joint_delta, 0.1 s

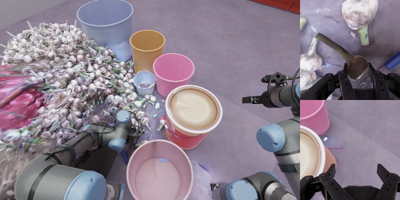R joints -72 -54 -111 -76 82 14, 375 -440 436, 50 0 -87, 2 -100 1, 87. L joints -99 -86 -140 -43 90 98, 318 199 48, 0 0 -100, -95 31 0, 43. Camera -84 38 1083, 57 3 -82, 4 -100 -1

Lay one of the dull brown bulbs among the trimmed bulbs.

L499465484550500499460
